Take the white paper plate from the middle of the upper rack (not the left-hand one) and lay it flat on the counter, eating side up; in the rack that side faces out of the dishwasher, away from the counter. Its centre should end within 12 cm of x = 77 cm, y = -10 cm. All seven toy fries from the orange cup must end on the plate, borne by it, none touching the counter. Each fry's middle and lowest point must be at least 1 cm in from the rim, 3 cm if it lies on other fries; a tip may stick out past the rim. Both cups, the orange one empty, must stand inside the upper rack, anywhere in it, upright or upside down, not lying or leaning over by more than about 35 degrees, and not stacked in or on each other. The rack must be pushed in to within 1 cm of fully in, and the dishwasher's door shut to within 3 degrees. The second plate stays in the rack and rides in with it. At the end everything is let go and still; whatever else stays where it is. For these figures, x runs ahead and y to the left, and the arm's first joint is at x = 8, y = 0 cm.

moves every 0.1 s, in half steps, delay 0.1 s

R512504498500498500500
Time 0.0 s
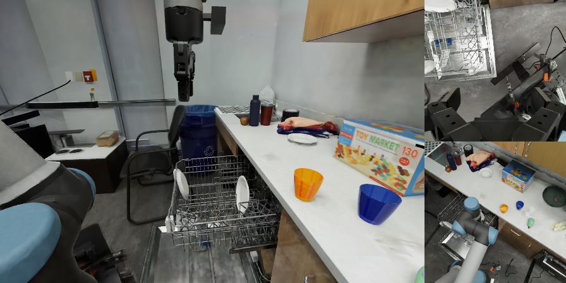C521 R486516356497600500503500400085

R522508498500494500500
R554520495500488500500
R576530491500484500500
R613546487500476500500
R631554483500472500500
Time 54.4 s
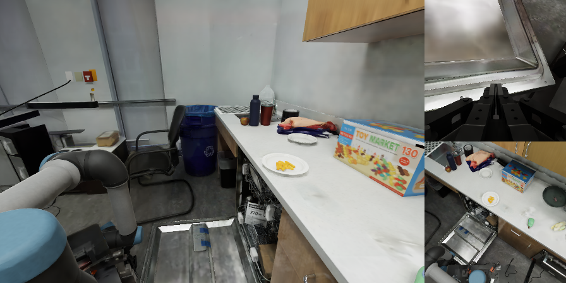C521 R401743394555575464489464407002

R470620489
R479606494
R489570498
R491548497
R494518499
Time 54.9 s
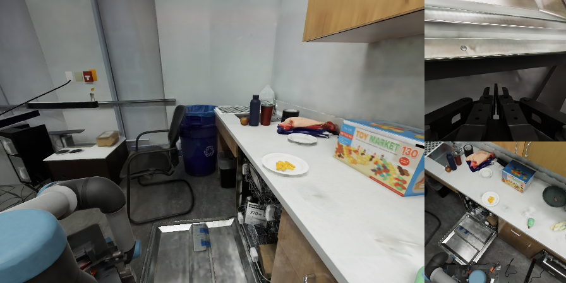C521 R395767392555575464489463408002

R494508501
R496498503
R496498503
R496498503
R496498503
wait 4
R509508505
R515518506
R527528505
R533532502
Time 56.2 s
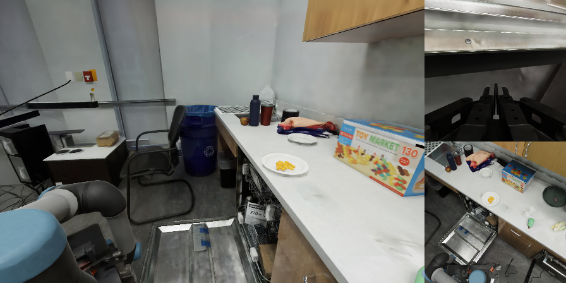C521 R396770393555575464490464407002

R535524502
R531516501
R520502499
R511494496
R505480495499500496499
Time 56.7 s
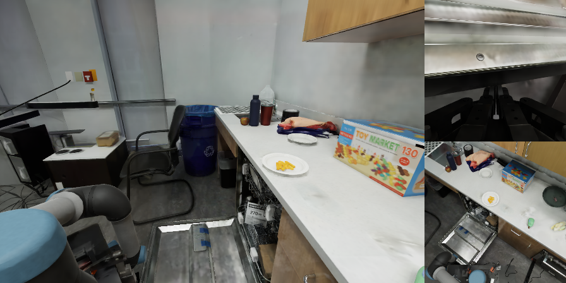C521 R401773394555576465490464407002

R506470497501500492499
R504458499503500483499
R506450501504500479499
R508436501503500471499
R510428500503500469499
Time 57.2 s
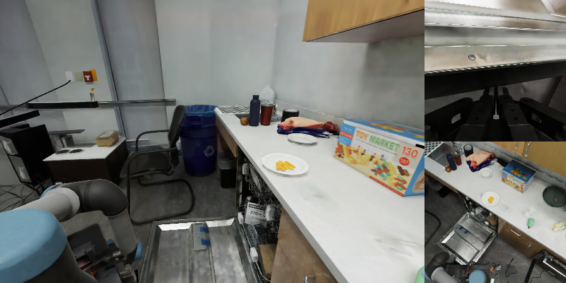C521 R402765393562571466486467407002

R513418502504500465499
R514414502504500465499
R518412501503500469499
R518410501502500477499
R521412503501498484499
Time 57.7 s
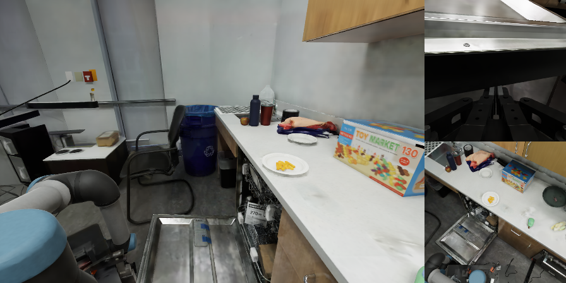C521 R403748393577555467478475406002

R523414502500498486499
R523422502498498488499
R523426502500500490499
R523436502499500494499
R521442503
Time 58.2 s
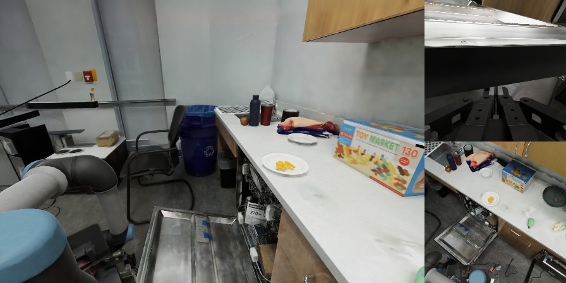C521 R406731394581549468477477405002

R521452503
R518456501
R516466501
R514472502
R513484502
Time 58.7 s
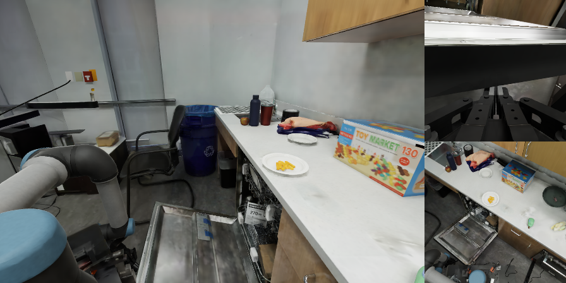C521 R409722394581549468477477405002

R510490500
R508496501
R508496501
R508496501
R508496501
R508496501
R508496501
R508496501
R508496501
R508496501
R508496501
R508496501
R510490500
R513484502
R516472501
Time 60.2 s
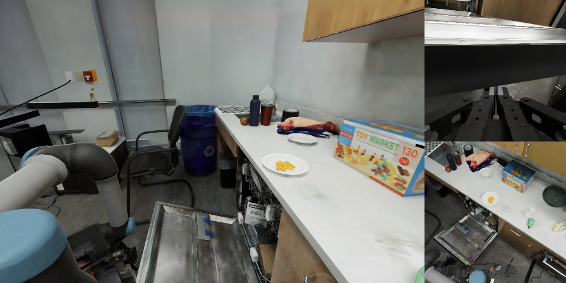C521 R409720394581549468477477405002

R519464503
R523452502
R527446503
R531436503
R535430504
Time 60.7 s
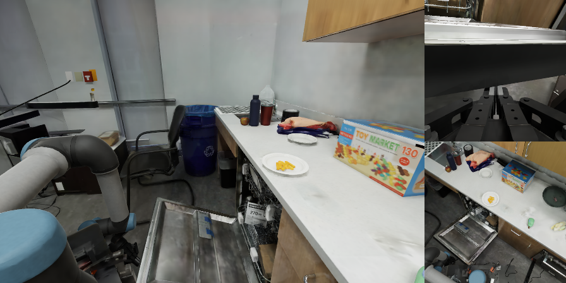C521 R412712395581549468477477405002

R539424505
R541422505
R543422505
R546422506
R548424506
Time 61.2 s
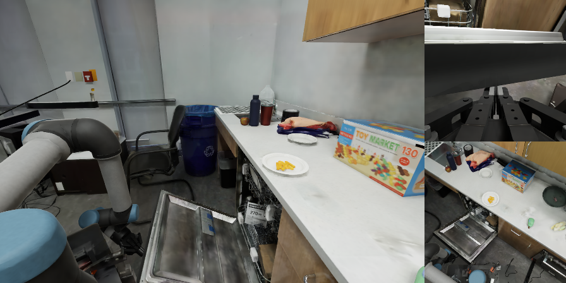C521 R419696396581549468477477405002

R550426506
R550428506
R552428507
R554430507498500500499
R556430507498500502499
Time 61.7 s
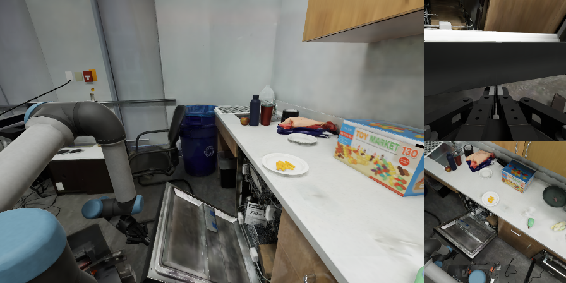C521 R429680397581549468477477406002

R556432507499500504499
R558432508
R560434508498500502499
R562434508500500502499
R564434507501498504499
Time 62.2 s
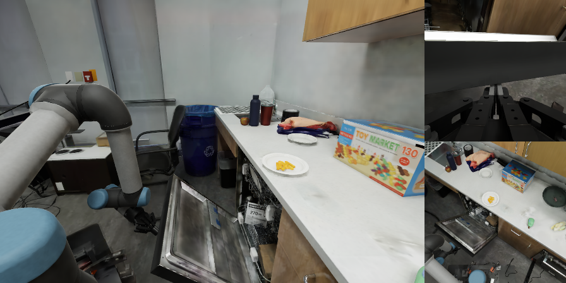C521 R439666399580551468478476406002

R564436509
R566438509501496504499
R566440509
R568440508503496504499
R568442508
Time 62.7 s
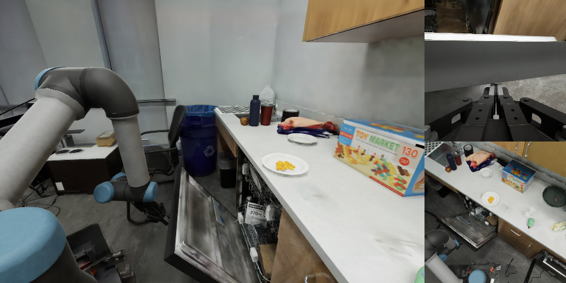C521 R452653400578555470481476405002

R571444510503498504499
R571446510501498504499
R571450510
R568452508500498502499
R568454508
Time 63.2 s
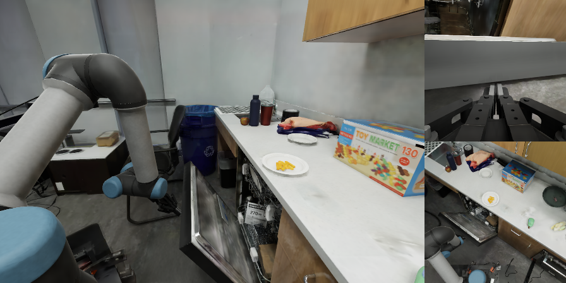C521 R466642402577558472484476404002

R568456508504498499499
R566458509
R566460509503498495499
R566462507
R566464509503498493499
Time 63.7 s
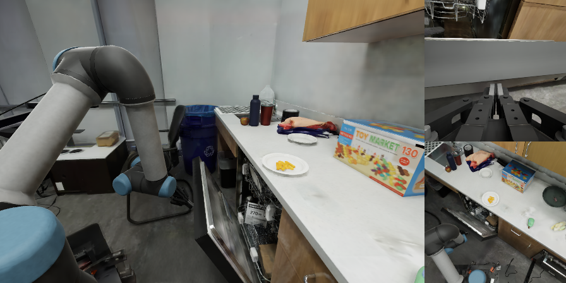C521 R479634404577558475486477404002

R564466507503500495499
R566466509503500495499
R566468509503500495499
R566470509
R566472509503498495499
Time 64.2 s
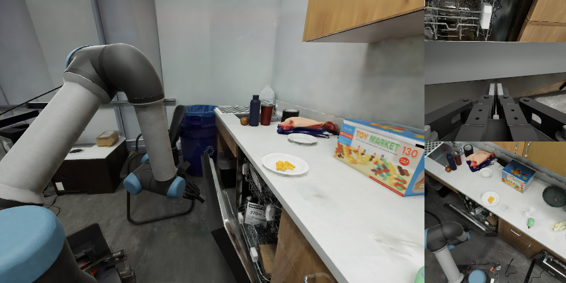C521 R492628406579557477487479403002

R566472509
R568474508503498495499
R568476508
R568476508503498495499
R568478508
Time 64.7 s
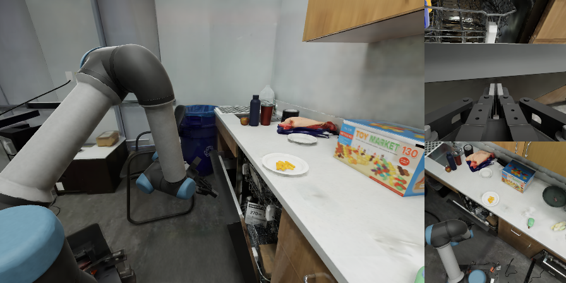C521 R505623408580556479488481403002

R568480508503498495499
R568482508
R568484508503498495499
R568486508
R566488507
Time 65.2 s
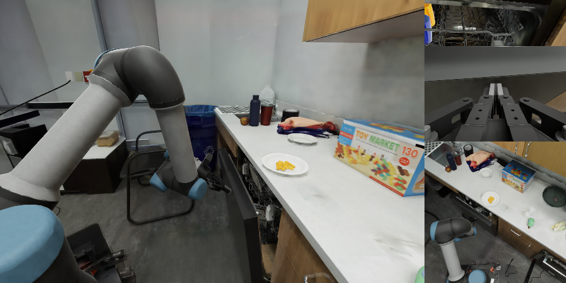C521 R517619410582554482490483402002

R564490507502500498499
R556494507
R552494505504498497499
R543496503
R537498502
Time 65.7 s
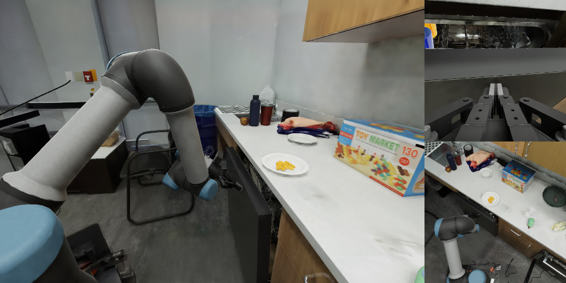C521 R531617412583553484491484402002

R529500501
R522500500
R514502500
R510502498
R506504497
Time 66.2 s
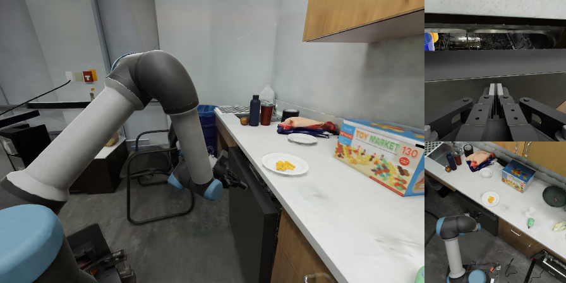C521 R535616412583553484491485402002

R506504497
R506504497
R506504497
R504504497
R502504498
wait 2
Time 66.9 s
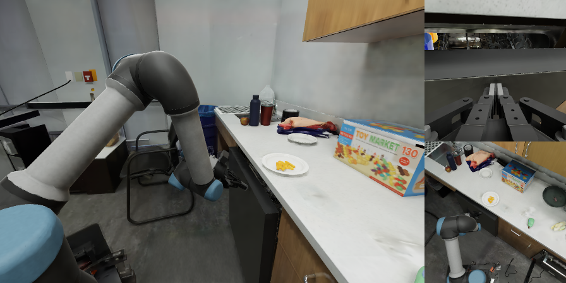C521 R536616412583553484491485402002

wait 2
R490496500
R480492499
R451480500
R429472500
R413464501
R413464501
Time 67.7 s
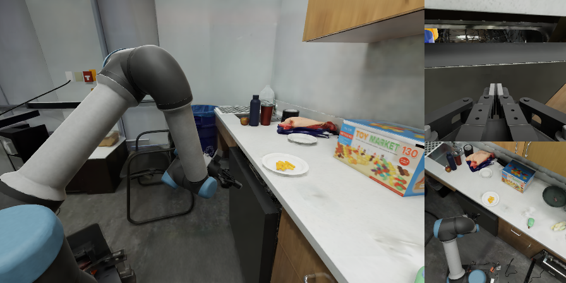C521 R527614412583553484490485402002

R433470501
R452478502
R478488502
R486492502
R494494501
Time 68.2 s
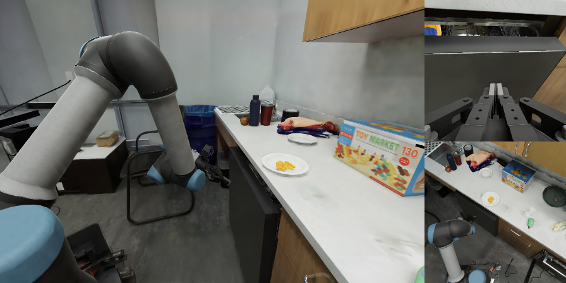C521 R516610412583553484490485402002

R496494501
R496494501
R496496501
R496496501
hold
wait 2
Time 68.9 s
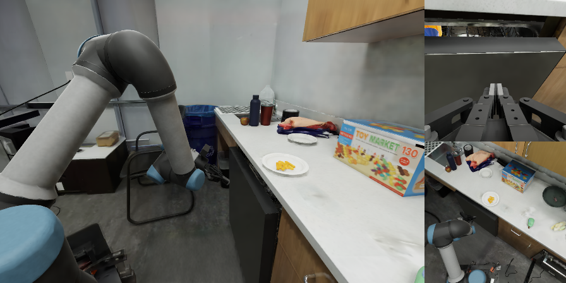C521 R516609412583553484491485402002

hold
R500500500500500498540
R500500500500500498540
R500502500500500498540
R500502500500500500540
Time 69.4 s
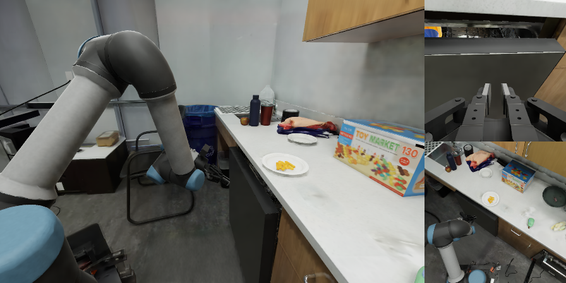C521 R516609412584552484491485402021

R500502500500500500540
R500502502500500500540
R500502502500500500533
R500500500500500500520
R500500500500500500508
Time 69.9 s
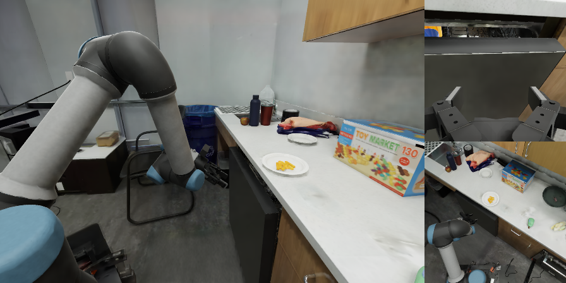C521 R516609412584552484491485402081

hold
hold
hold
hold
hold
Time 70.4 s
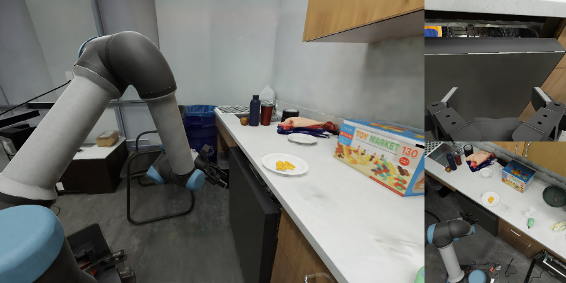C521 R516609412584552484491485402085

hold
hold
hold
hold
hold
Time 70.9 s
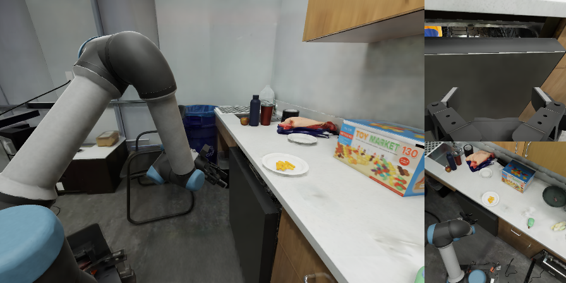C521 R516609412584552484491485402085

hold
hold
hold
hold
hold
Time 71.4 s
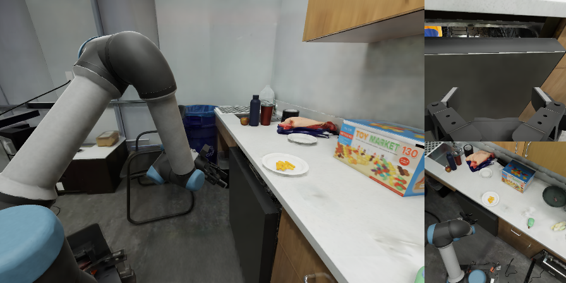C521 R516609412584552484491485402085

done
